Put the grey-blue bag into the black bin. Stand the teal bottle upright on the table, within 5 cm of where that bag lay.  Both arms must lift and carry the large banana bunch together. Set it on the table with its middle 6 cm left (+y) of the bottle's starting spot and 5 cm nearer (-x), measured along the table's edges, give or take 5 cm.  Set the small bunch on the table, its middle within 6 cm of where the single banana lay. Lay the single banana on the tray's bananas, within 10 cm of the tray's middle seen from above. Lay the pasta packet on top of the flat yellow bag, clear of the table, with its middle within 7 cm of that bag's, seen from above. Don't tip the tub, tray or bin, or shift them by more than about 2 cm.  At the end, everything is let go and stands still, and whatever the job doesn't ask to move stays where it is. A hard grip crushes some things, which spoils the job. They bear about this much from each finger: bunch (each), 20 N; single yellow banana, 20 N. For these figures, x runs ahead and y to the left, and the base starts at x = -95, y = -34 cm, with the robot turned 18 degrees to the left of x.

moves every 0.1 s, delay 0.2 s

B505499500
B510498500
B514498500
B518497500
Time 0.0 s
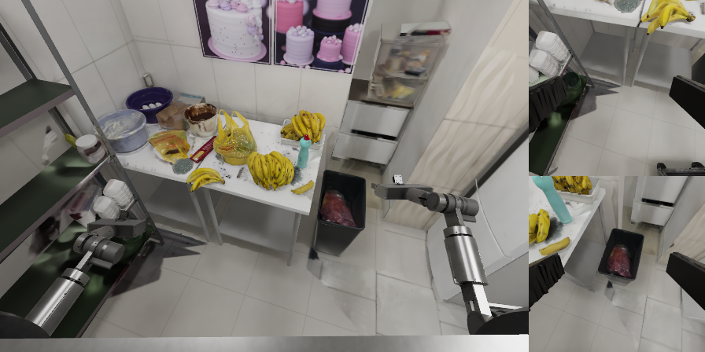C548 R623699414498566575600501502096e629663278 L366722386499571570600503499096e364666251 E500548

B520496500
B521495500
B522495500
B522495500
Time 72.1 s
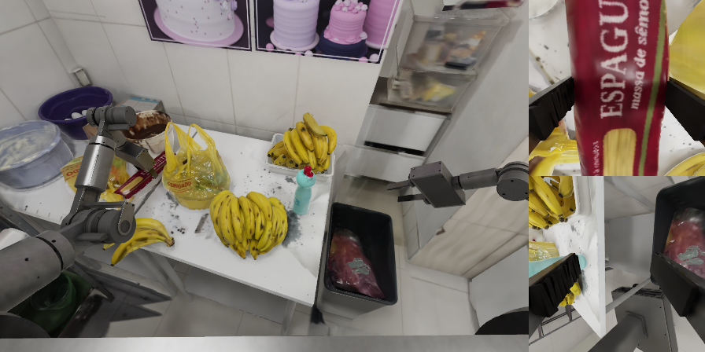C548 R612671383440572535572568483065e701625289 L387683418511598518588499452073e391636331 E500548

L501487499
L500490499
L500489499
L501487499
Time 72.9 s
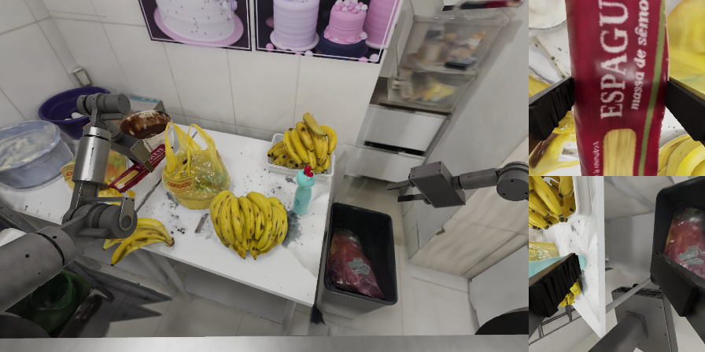C548 R612671383440572535572568483065e701625289 L387672416511598518588499452073e393633333 E500548

L501487499
L501490499
L500489499
L500487498
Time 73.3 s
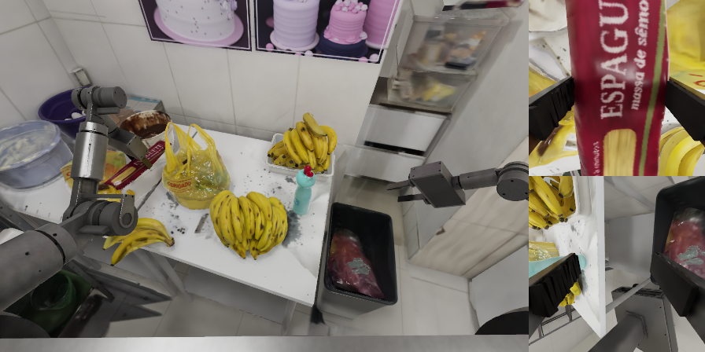C548 R612671383440572535572568483065e701625289 L388667416511598518588499452073e393632334 E500548

L501486499
L501487499
L500486498
L500486498
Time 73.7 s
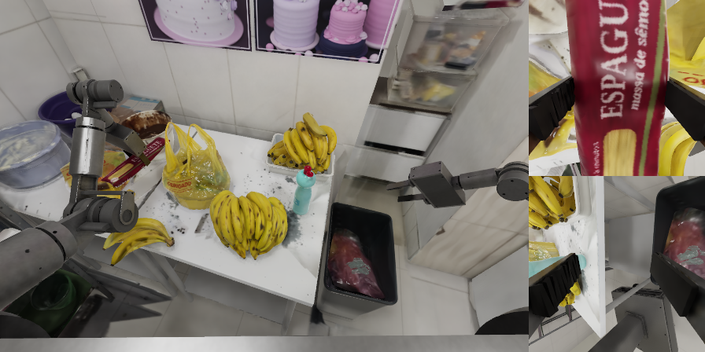C548 R612671383440572535572568483065e701625289 L388661415511598518588499452073e394630335 E500548

L501486499
L501490499
L500496500
hold
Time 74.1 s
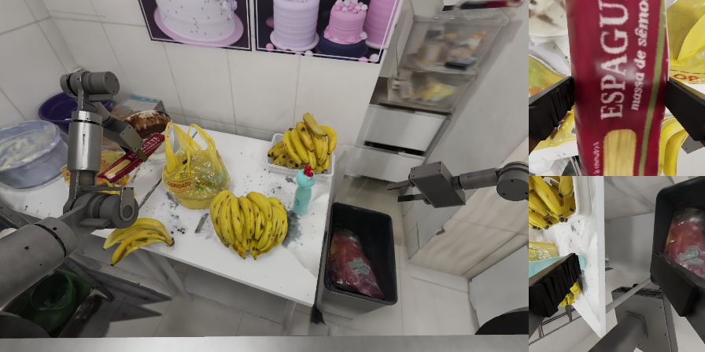C548 R612671383440572535572568483065e701625289 L388656414511598518588499452073e394628337 E500548

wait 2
L493499503500496500490e499498502
L472496511500485500490e496492507
L449492519501473500490e492484513
L434490520501466499490e489478517
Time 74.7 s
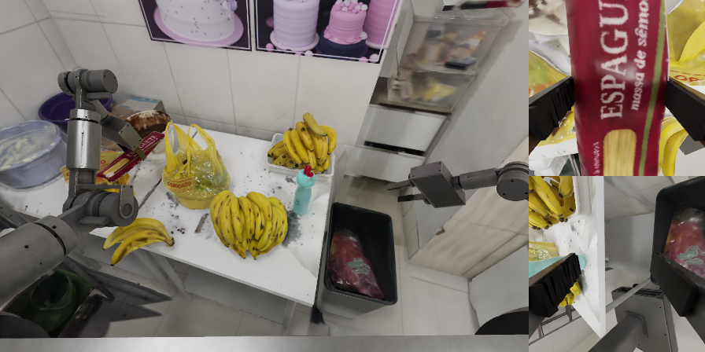C548 R612671383440572535572568483065e701625289 L382655416508598519592500462073e393625339 E500548

L428491516500463499490e488474518
L431492512500463499490e488472518
L441494507500468499490e489474515
L457496503500477499490e491479511
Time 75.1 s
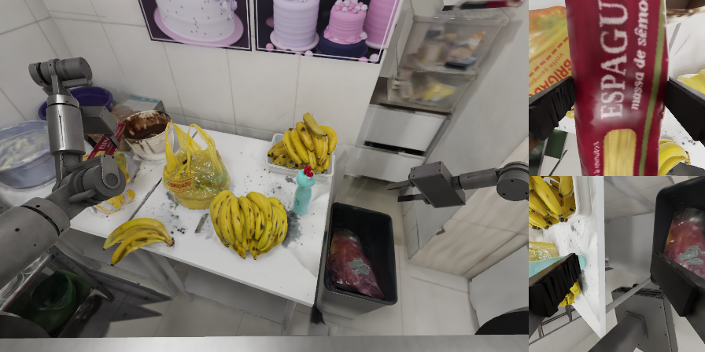C548 R612671383440572535572568483065e701625289 L352651423497598521599499517073e389616345 E500548

L476497502500487500490e494487507
L492499501500495500490e497495503
hold
hold
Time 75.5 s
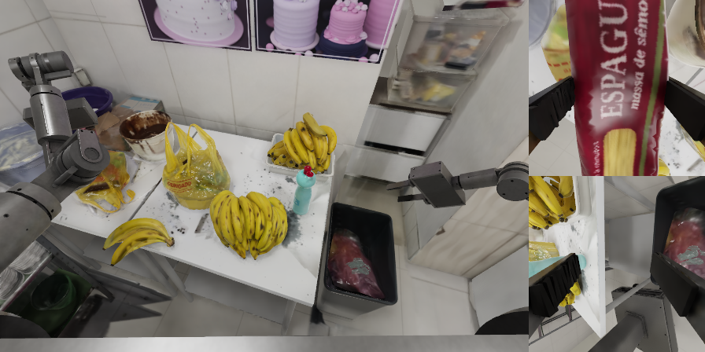C548 R612671383440572535572568483065e701625289 L340650424493598520592499538073e386610348 E500548

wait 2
L488520493500492500490e496513495
L464556477499477500490e490537484
L459562471499476501490e489540481
L480531484499489501490e495521489
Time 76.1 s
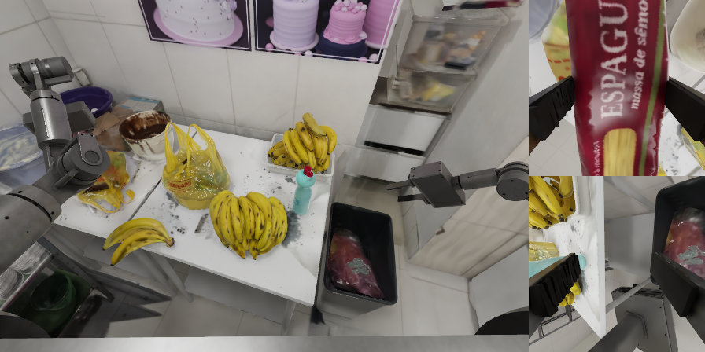C548 R612671382440572535572568482065e701625289 L336657421491598519587499549073e386613347 E500548

L497506496
hold
hold
hold
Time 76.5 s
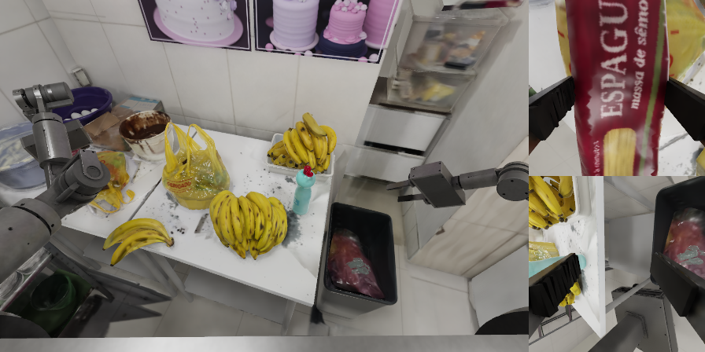C548 R612671383440572535572568483065e701625289 L328669415487598516579500562073e383622343 E500548

L500507500
L501513501
L501514500
L501510500
L500507500
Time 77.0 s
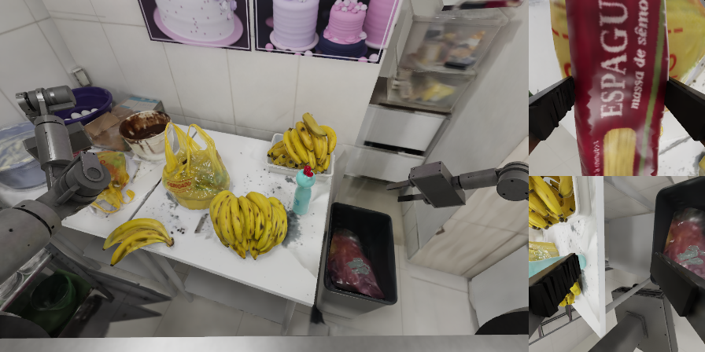C548 R612671383440572535572568483065e701625289 L328673416487598516579500562073e383623342 E500548

L500505500
L500505500
L500504500501500500524
L500502499500500500524
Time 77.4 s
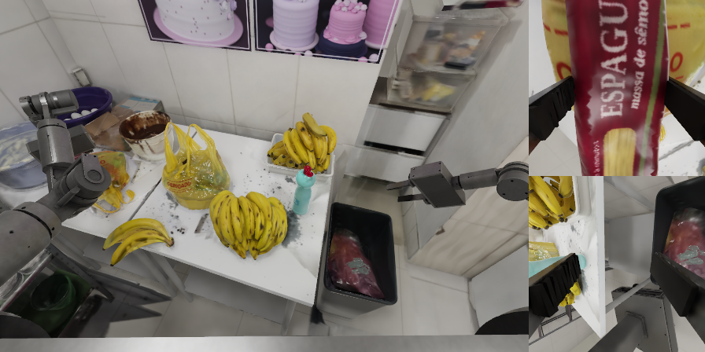C548 R612671383440572535572568483065e701625289 L328675416487598516579500562073e383624341 E500548

L501501499500500500508
hold
hold
hold
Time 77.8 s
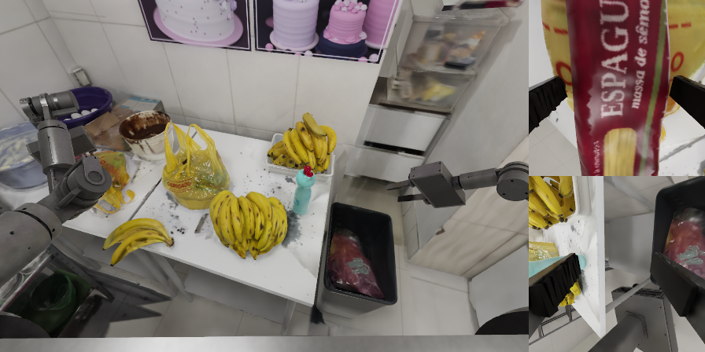C548 R612671383440572535572568483065e701625289 L328675416487598517579500562096e383624341 E500548

L501494499
L501488498
L501487498
L502487498
L502486499
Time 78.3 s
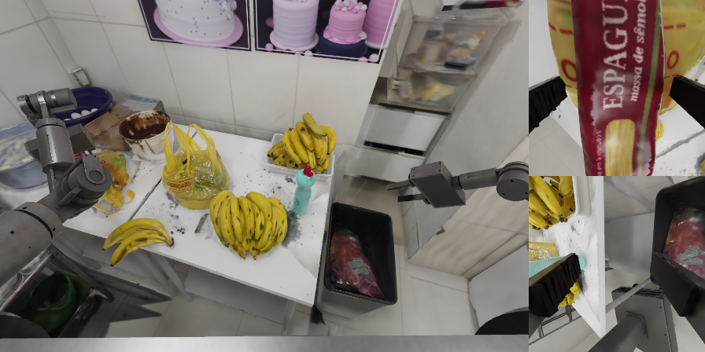C548 R612671383440572535572568483065e701625289 L329671415487598517579500562096e384623342 E500548

L502486499
L502487498
L501490498
L501495500
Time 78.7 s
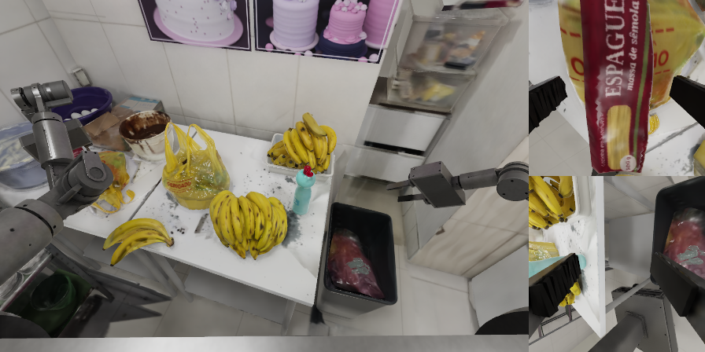C548 R612671383440572535572568483065e701625289 L330666414487598517579500562096e385622343 E500548

hold
hold
hold
L499497502501501500500e498499501
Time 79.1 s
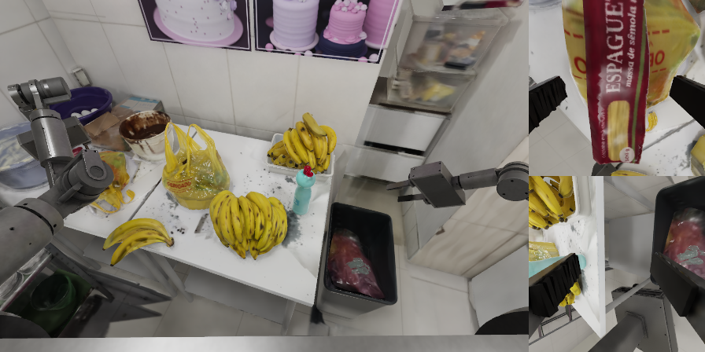C548 R612671383440572535572568483065e701625289 L330664414487598517579500562096e384621343 E500548

L496485509504502501500e493497502
L492470518508503501500e486494504
L490457525511504502500e480491505
L490446529513506503500e476489506
L493438531513508504500e473486506
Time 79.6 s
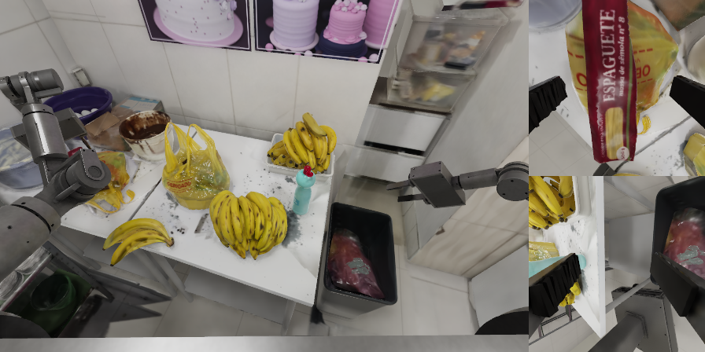C548 R612671383440572535572568483065e701625289 L327652421487595528582494557096e379618344 E500548

L498433530514510505500e471485505
L505432526513512506500e471485503
L511436521511514507500e470484502
L516443517509514507500e471484501
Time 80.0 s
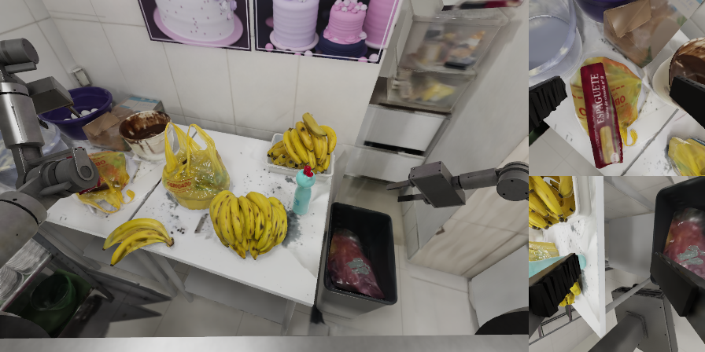C548 R612671383440572535572568483065e701625289 L328624434487586549590490542096e368612346 E500548

L521454512507514507500e474485500
L523464507504514507500e476487499
L522474503502513506500e479487499
L518483500501510505500e483490498
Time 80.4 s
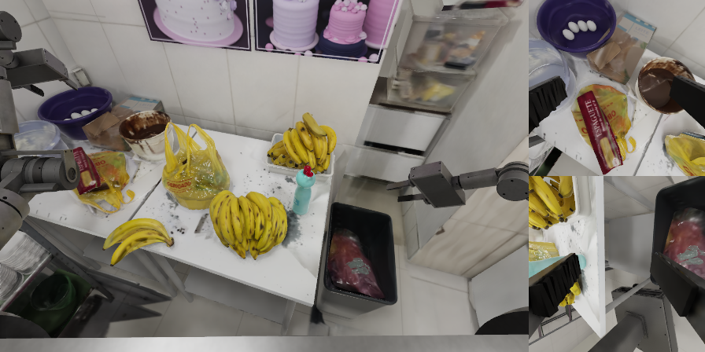C548 R612671383440572535572568483065e701625289 L337603440491579560598496520096e357606346 E500548

L514490499500507504500e488493498
L508495499500504503500e493496499
L503499500e498499500
hold
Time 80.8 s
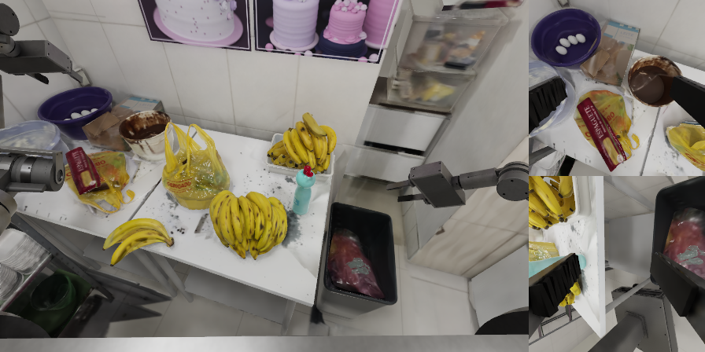C548 R612671383440572535572568483065e701625289 L343598440493578562600502508096e351603346 E500548

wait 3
L504503498499501500500e498502499
L514510494499505502500e494508495
L528522488498510505500e489517489
L542537478495514507500e484522484
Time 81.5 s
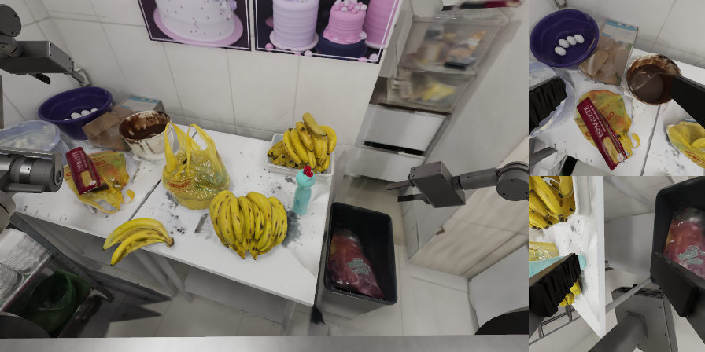C548 R612671383440572535572568483065e701625289 L347600439495579561600503504096e349605344 E500548

L554554465492519508500e479526480
L562571448488523509500e476528475
L563586429483525510500e476527473
L557595411479526510500e476524472
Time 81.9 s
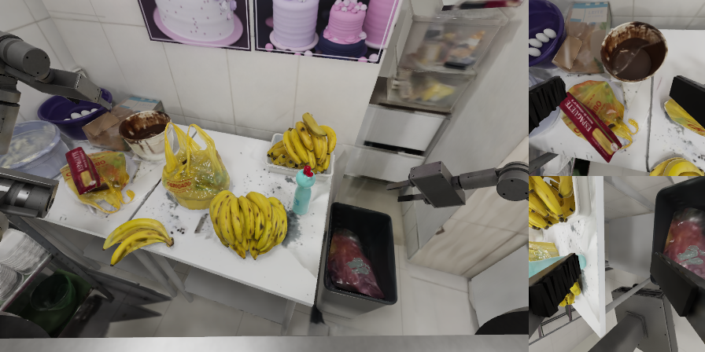C548 R612671383440572535572568483065e701625289 L367618427501584554597512480096e343613338 E500548

L545595396476525509500e476521471
L530586389476523508500e478517473
L517570395478520507500e481513476
L506550414482514506500e487509483
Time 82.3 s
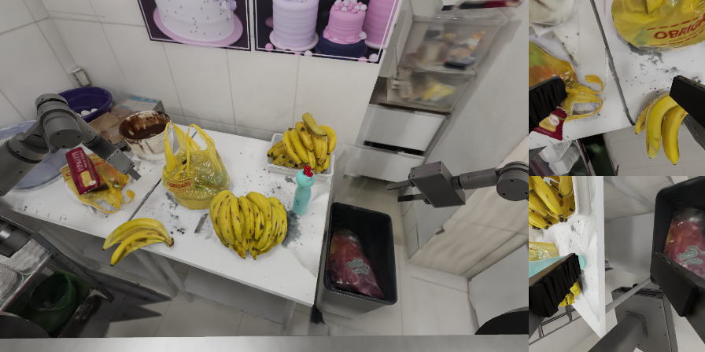C548 R612671383440572535572568483065e701625289 L391661381504598518577509437096e333623325 E500548

L501527448489508503500e493505490
L500509481495503501500e497502496
L499502497
hold
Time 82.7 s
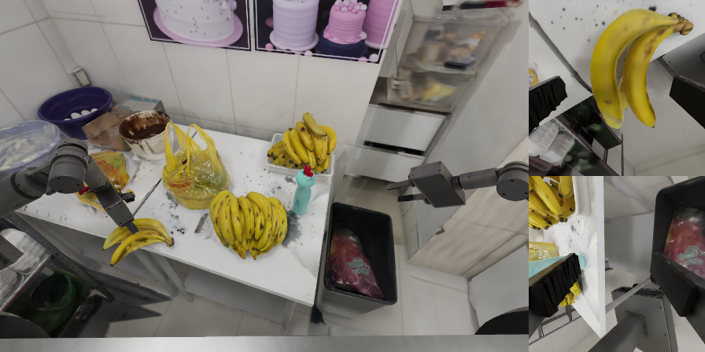C548 R612671383440572535572568483065e701625289 L393675356500600500567500426096e328626319 E500548

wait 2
L499501498504501496500
L498501496507502493500
L496502494507502492500
L496502495508502492500
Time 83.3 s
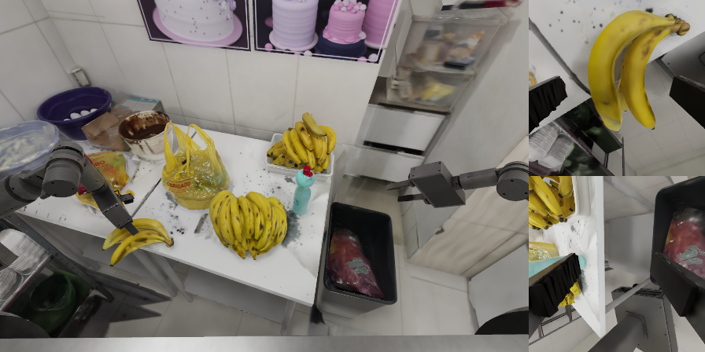C548 R612671383440572535572568482065e701625289 L393675356505600504567500425096e325626316 E500548

L498508497504501496500e489509479
L501514498
L501514501
L501514501
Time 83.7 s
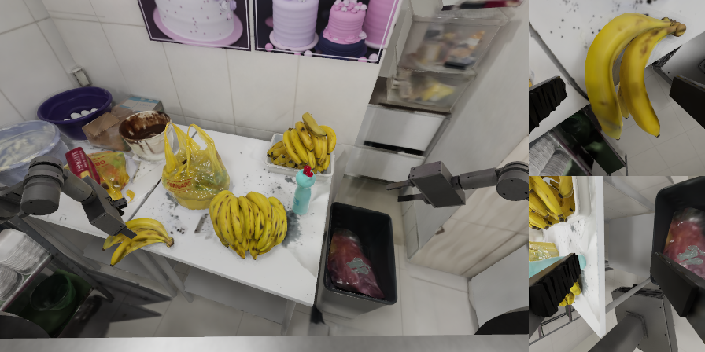C548 R611671383440572535572568483065e701625289 L393678355513598512565500424096e318629307 E500548

L502514501e505511493
L501509500e506512494
L502510500
L502513501
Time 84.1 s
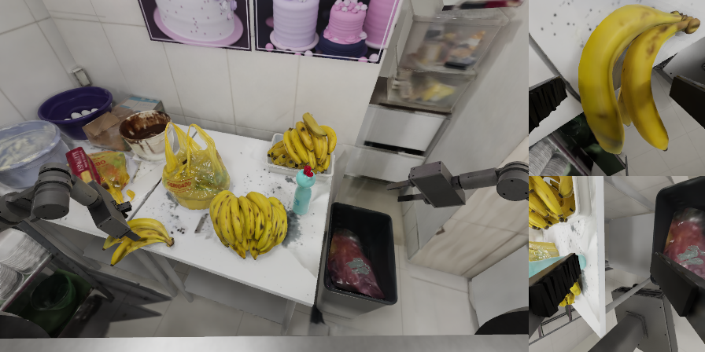C548 R612671383440572535572568483065e701625289 L393683355513598512565500424096e319631305 E500548

L502514501
L502514501
L501514501e505510493
L501509500e505510493
